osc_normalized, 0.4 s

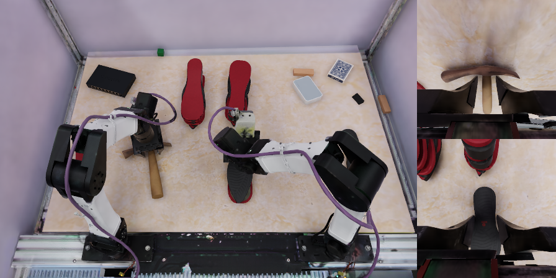R 299 -51 38, 72 -1 -70, -2 -100 -1, 58. L 311 243 16, 25 6 -97, 22 -98 0, 46. Camera -165 15 956, 49 3 -87, 1 -100 -3

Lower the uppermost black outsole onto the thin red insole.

[0.000, 0.000, 0.000, 0.000, 0.000, 0.000, 0.32, 0.001, -0.008, -0.001, -0.011, 0.000, -0.001, -0.03]
